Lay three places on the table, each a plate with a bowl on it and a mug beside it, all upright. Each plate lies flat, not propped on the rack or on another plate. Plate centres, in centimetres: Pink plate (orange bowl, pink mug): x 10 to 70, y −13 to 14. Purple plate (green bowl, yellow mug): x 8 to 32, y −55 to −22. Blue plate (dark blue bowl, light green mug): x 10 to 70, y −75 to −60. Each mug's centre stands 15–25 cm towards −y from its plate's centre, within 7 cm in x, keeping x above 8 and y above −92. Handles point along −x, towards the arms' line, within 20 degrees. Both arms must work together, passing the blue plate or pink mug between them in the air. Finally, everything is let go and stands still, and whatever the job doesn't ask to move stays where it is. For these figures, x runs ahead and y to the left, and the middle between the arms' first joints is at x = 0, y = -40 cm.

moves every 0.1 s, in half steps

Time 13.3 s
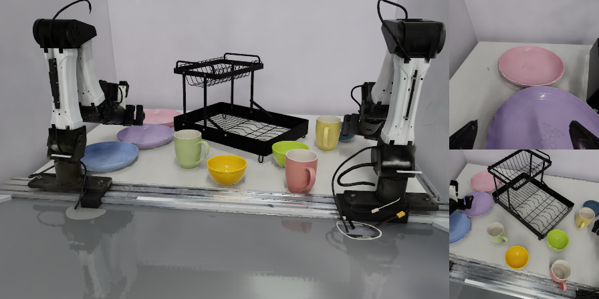C522 R611609546517559579404492526096 L418601574515532593599498485095

R499480490
R498462480
R495432472502498500500
R491410469506496499500
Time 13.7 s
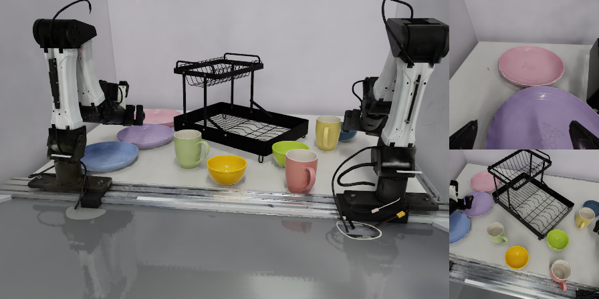C522 R611603543517557580404492526096 L418601574515532593599498485095

R483422469502492498500
R474438476496488498500
R453456488490478497500
R434462498488470497500
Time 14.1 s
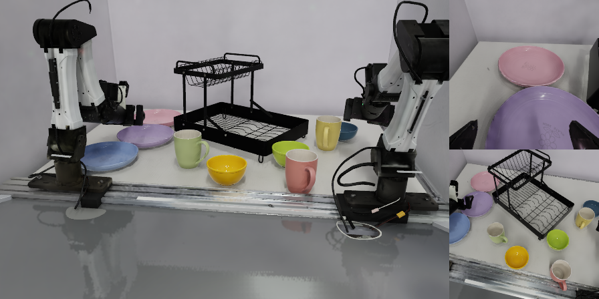C522 R607594540513557581403492521096 L418601574515532593599498485095

R414470504487462495500
R406476505487458495500
R418480504489462495500
R416484504489462495500
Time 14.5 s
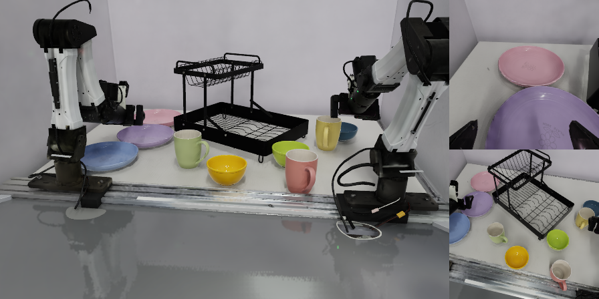C522 R594591540499563578400495503096 L418601574515532593599498485095

R414488506487462495500
R416490506487464495500
R414490504487462495500
R412488502489462495500
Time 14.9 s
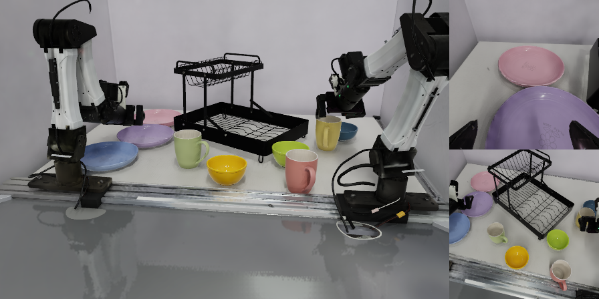C522 R582591540487568572401496486096 L418601574515532593599498485095

R416488502489464495500
R411488498491462495500
R409488497491462495500
R413488496491462495500
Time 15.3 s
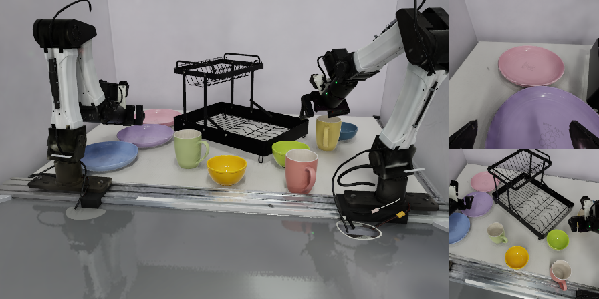C522 R568591539476573564405497468096 L418601574515532593599498485095

R409488495491462495500
R409488493491462495500
R407488491491462495500
R405488489491460495500
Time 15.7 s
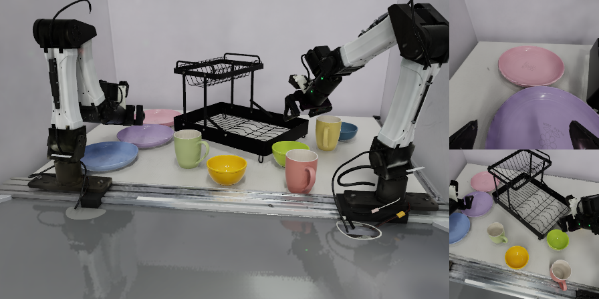C522 R555591538467577555413498451096 L418601574515532593599498485095

R406488487494460497500
R406490483494460497500
R404490479494460497500
R401490477494460497500
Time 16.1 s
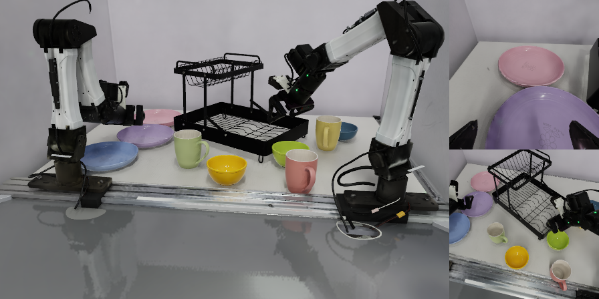C522 R541591536460580545423497436096 L418601574515532593599498485095

R399490477494460497500
R428490481496470498500
R428490481498472498500
R425490477498470498500
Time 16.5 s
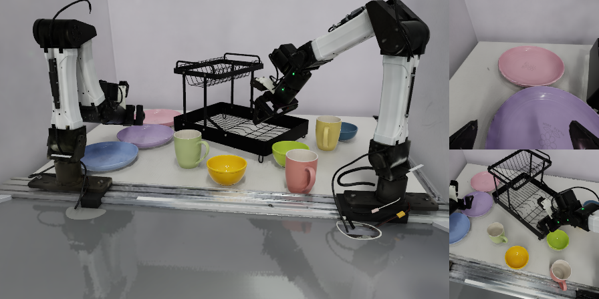C522 R529592533455582537433497426096 L418601574515532593599498485095

R409488477498466498500
R421490477498470498500
R425492475498470500500
R423492473498470500500
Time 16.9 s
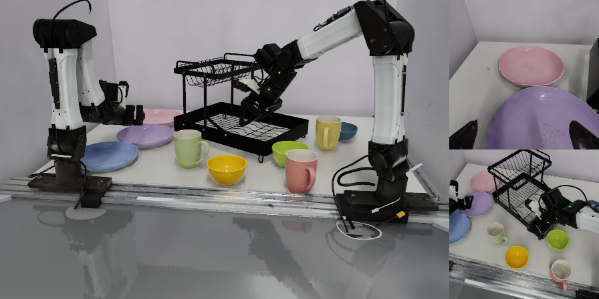C522 R517592530452583529444497417096 L418601574515532593599498485095

R409490471500466500500
R421490475500472500500
R425492473500472500500
R425492473500472502500
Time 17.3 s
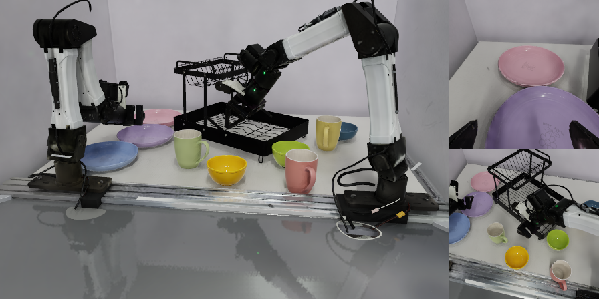C522 R507592526449583523455497411096 L418601574515532593599498485095

R411492468502468502500
R423492469500472502500
R429496471500474502500
R440498478500480504500
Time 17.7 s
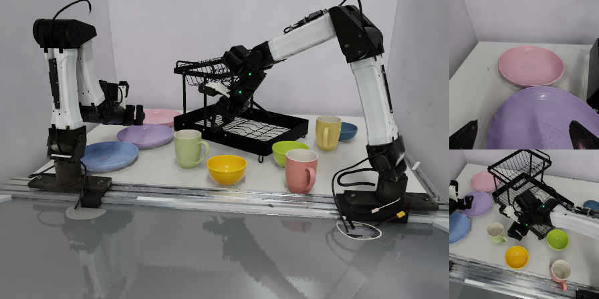C522 R494593522447583517467498406096 L418601574515532593599498485095

R442498481502480504500
R446500483502482504500
R450494483502484504500
R459494490502488504500
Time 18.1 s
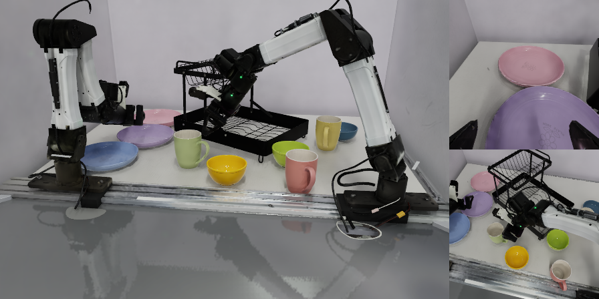C522 R488594520446583514473499404096 L418601574515532593599498485095

R465496493500490504500
R472500497500492504500
R472502497500492504500
R469500495500492504500
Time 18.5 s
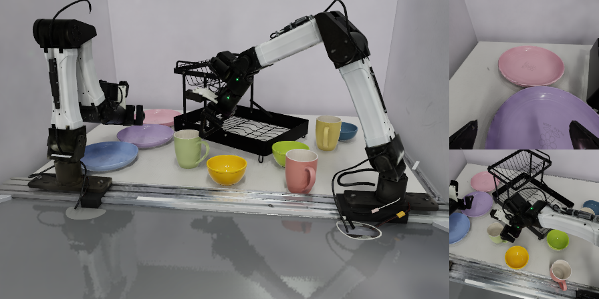C522 R486596520446583513474498403096 L418601574515532593599498485095

R465494495503492506500
R468492497503492508500
R474488498503494508500
R478486502503494508500
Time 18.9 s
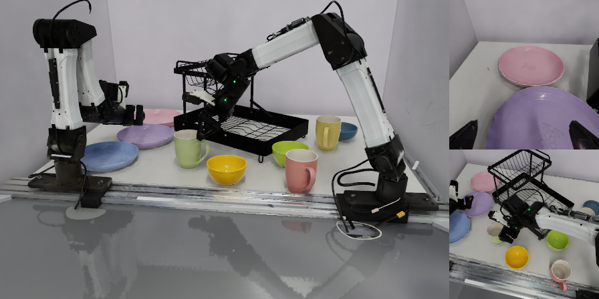C522 R484598519447584512475498403096 L418601574515532593599498485095

R478484502503494508500
R480484502503494508500
R480484502503496508500
R482486500503496506500
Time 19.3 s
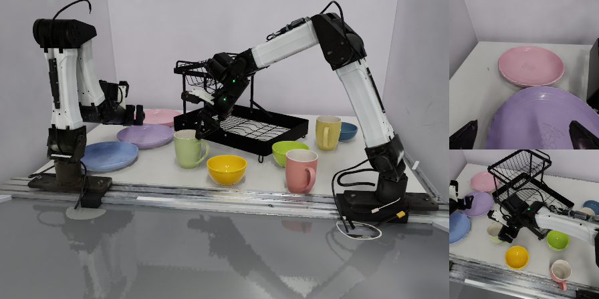C522 R483597519446583512476499403096 L418601574515532593599498485095

R486490499
R492496499
hold
hold
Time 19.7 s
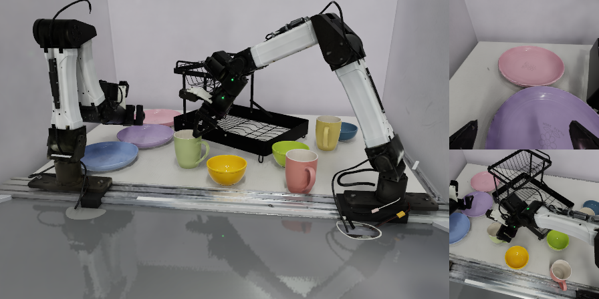C522 R481596519444582512478499403096 L418601574515532593599498485095

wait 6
R488518503
R476534506
R465544509
R457544508
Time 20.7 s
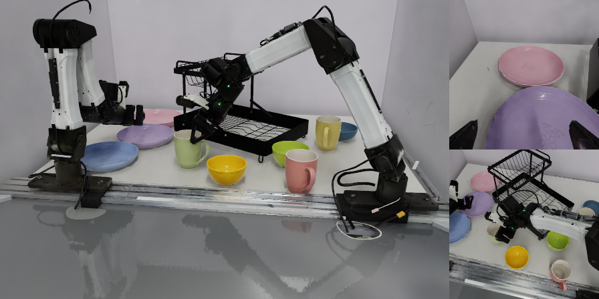C522 R479602520445583511478498402096 L418601574515532593599498485095

R459530510
R461518512
R469508513503504506500
R475504512502504504500
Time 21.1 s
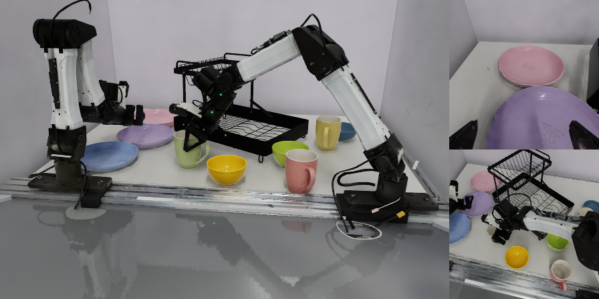C522 R474607521445583510480498402096 L418601574515532593599498485095

R485500507502506504500
R488496505
R494494505
R496494504
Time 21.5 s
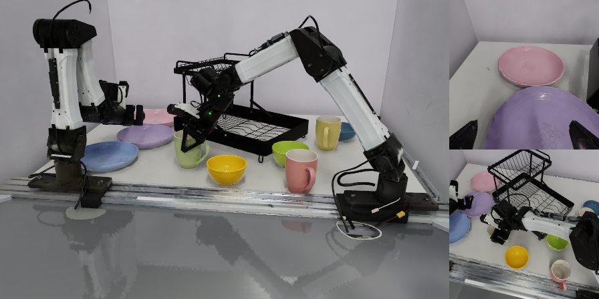C522 R472607521444582510480499402096 L418601574515532593599498485095

R499496506
R499496506
R500496504
R500496504
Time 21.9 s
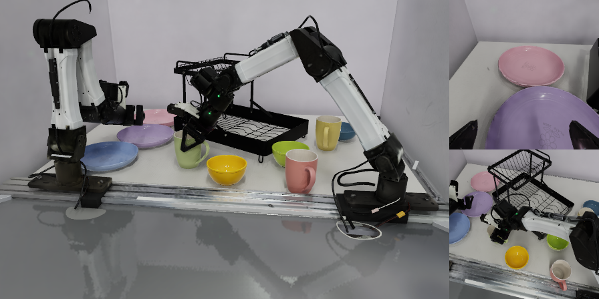C522 R472607521444582511478498402096 L418601574515532593599498485095

R500498502500502500493
R500498502500500500493
R500498500500500500495
hold
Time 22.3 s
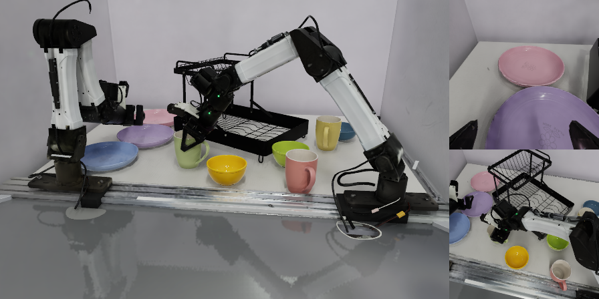C522 R472607521444582512477499403090 L418601574515532593599498485095

hold
hold
R500498500500498500460
R500498500500498500460
R500498502500500500460
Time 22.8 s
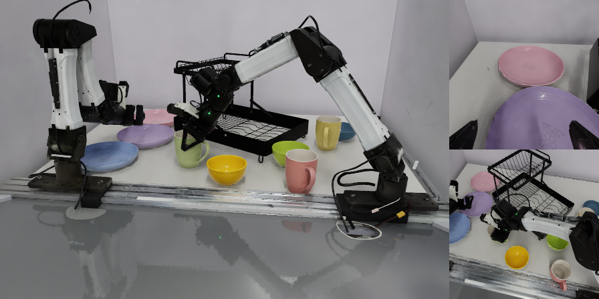C522 R472607521444582512477499403081 L418601574515532593599498485095

R500498502500500500460
R500498502500500500460
R500480502
R500462502
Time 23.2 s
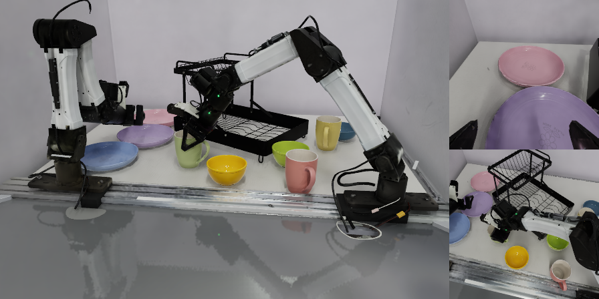C522 R472607521444582512477499403081 L418601574515532593599498485095

R500436502
R494410503
R490416505505498508490
R490430505505498510490
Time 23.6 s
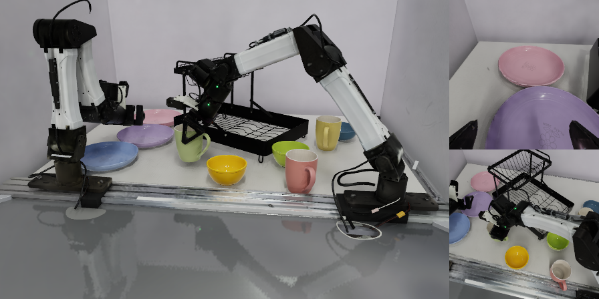C522 R473602521447584510477497403081 L418601574515532593599498485095

R494452505505500508490
R496456502505500508490
R490454505505498510490
R487450507507500513490
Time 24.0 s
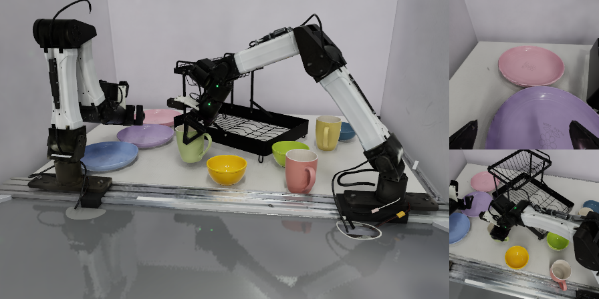C522 R474602520449585509477497403081 L418601574515532593599498485095

R487450507507498513490
R486456505507498511490
R489456507507498511490
R488458505505500512490
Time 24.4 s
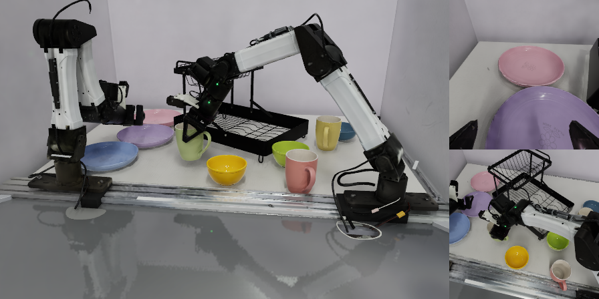C522 R473600521447584510477497403081 L418601574515532593599498485095

R490464505505500510490
R492478503503500508490
R494496501
R498510500
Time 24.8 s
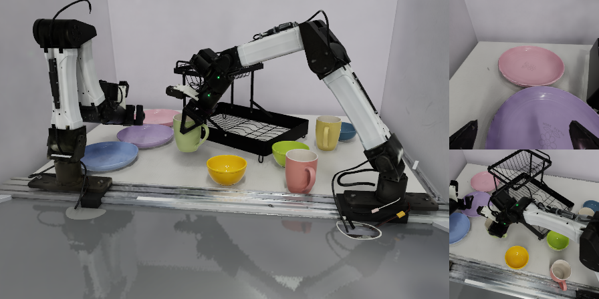C522 R472594522443581513477499403081 L418601574515532593599498485095

R502516496
R502516496
R502516496
R502516498
R502516498
R502516496
R502514496
R502514498
R502514500
R522502502498498496490 L499486492
R543490506497498494490 L499472486
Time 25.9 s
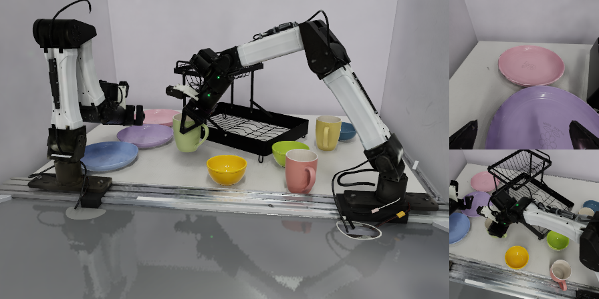C522 R472594521443581512478498402081 L418601574515533593599498485095

R567476508497498494490 L500468482498500502500
R590460514497500494490 L502470480498502504500
R602434516 L504492478493502507500
R602418516 L510514479485504511500
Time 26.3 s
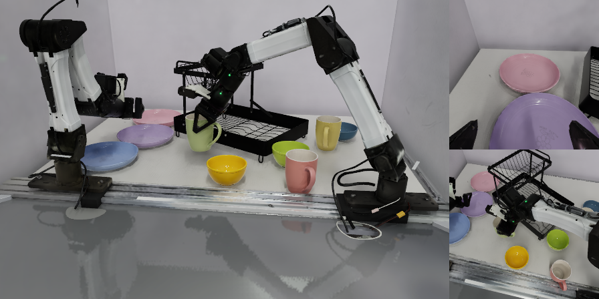C522 R482593524445583511476497403081 L418594572515531594599498485095

R597420511502498500490 L514522479482506518500
R599436505 L516522480482508520500
R576464497497496494490 L511512489488506517500
R582478494495500494490 L513506493490506519500
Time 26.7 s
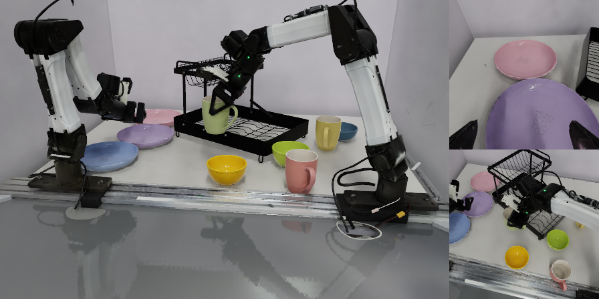C522 R493582528443581514475498403081 L420598569516540590598503481095

R588482496495502494490 L516504496490508521500
R600476496496502496490 L520502494488510523500
R582468500 L514498497492508519500
R581466502500504500490 L514502495490508521460
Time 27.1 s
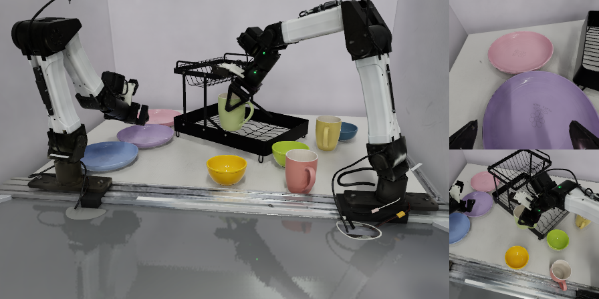C522 R505580531445582515471498404081 L423600568516547587597510477088

R582472498500504498490 L513506491490508521460
R594482495496506496490 L519504490488512523460
R580488494496506496490 L513498493492510519477
R584488496496508498490 L511498493492510521483
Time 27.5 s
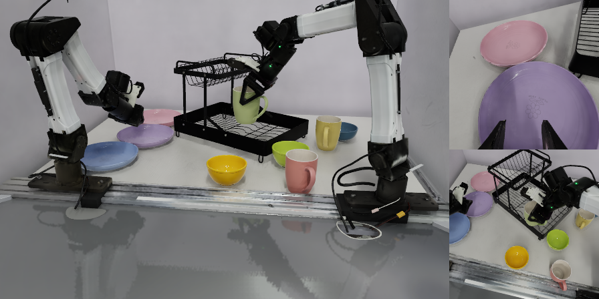C522 R517576533445581519465499406081 L426602566516554583594517471037

R585492490496508498490 L513500491492510521494
R595494489496510498490 L517502488488512523500
R579494490496508496490 L513498493492510519500
R579494488496508498490 L511496493492510521500
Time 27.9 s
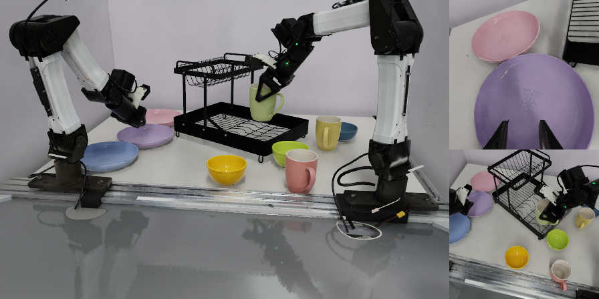C522 R529574535447581524458499409081 L428604564515560579591523465033

R579498484496508498490 L511498489492510521500
R594506479494512497490 L515500487490512523500
R579504484494510497490 L511496491494510519500
R579502482496512498490 L509496489492512521500
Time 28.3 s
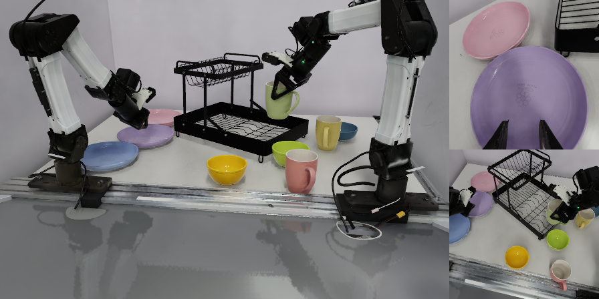C522 R541573536449581529451500413081 L430606562514565574586529458033

R578506478494512499490 L509496487492512521500
R592512473492516499490 L513496485490514523500
R574508479494514499490 L511494489494512519500
R572510475494514499490 L509494487492512519500
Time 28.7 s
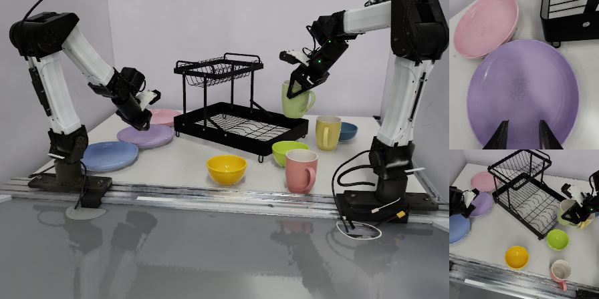C522 R553572535452580534442500419081 L432607559513570570581533452033

R573516469494514499490 L509496487492512521500
R589520467492518499490 L511494485490516523500
R576518473494516499490 L509494487494512519500
R570518471494516499490 L507498485492512521500
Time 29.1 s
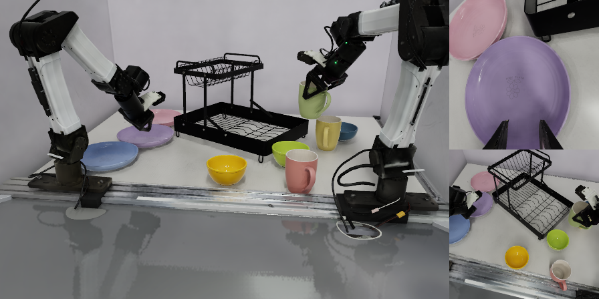C522 R565572534455580540434500425081 L434607558512573567575537446033

R567526465492516501490 L506500483490514521500
R581532460492522501490 L510496481490516523500
R567528467492518501490 L507496487492514519500
R563528466494518501490 L504502484490514521500
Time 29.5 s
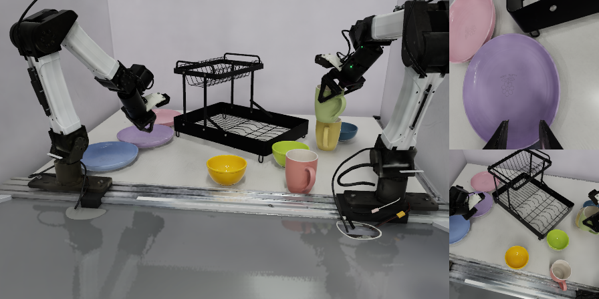C522 R577574531461580546424500435081 L436607555510577563568541439033

R561534464494518501490 L502504482488514523500
R572546457492524501490 L506502479488516525500
R561538466492520501490 L504504484490514521500
R555538469494520501490 L502506482488514523500
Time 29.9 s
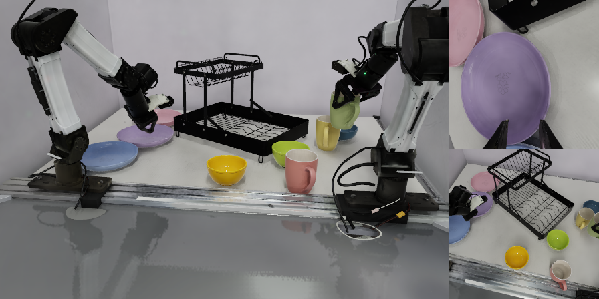C522 R587578526467580549417500445081 L437607553509580559561543433033

R555544469496520500490 L500508480488514525500
R568556459494526501490 L504508478486518525500
R551544465494518501490 L502506482490514521500
R545544470496518500490 L498508480488516523500
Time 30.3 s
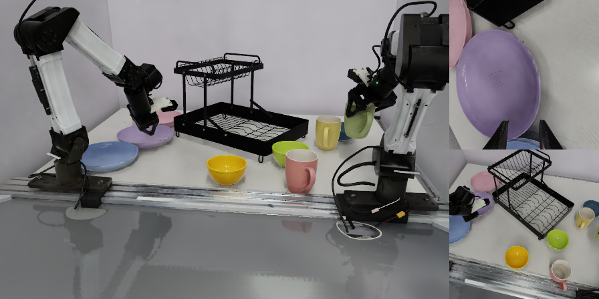C522 R598583521475581554409500458081 L438608550505584555551544427033

R545548470498518502490 L500510480486516525500
R551556465496522502490 L502510480486518525500
R553566461494524503490 L500518484486516525500
R541564468496518502490 L495524488488514523500
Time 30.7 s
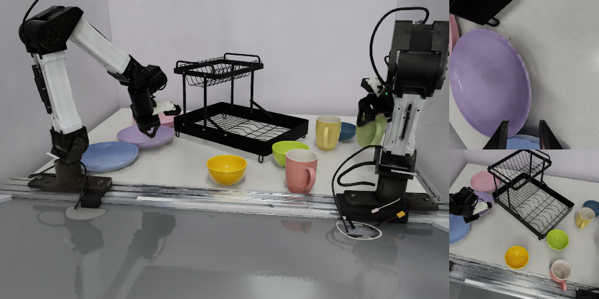C522 R606591517483581556404500471081 L439610547502587550542544421033

R528556475498512502490 L493522493490512519500
R516554482498506502490 L496512496493508513500
R505550489500502502490 L498502498497506508500
R501550492 L498498500499504506500
